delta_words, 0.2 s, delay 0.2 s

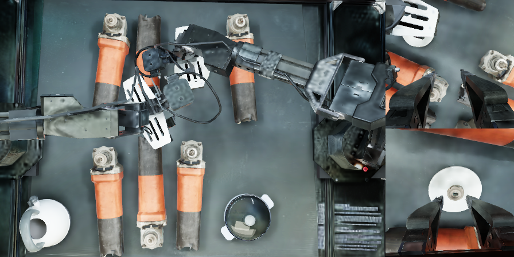R 22 812 201, -1 100 -2, -17 2 99, 35. L -38 700 77, 41 89 21, 43 1 -90, 37. Camera 852, 3 100 5, 100 -3 0

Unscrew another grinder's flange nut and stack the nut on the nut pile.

R left 87 up 56 away 60 tipnear 4 ccw 4 tipleft 23 close 11 L left 23 up 54 away 8 tipnear 3 cw 27 tipleft 9 open 18
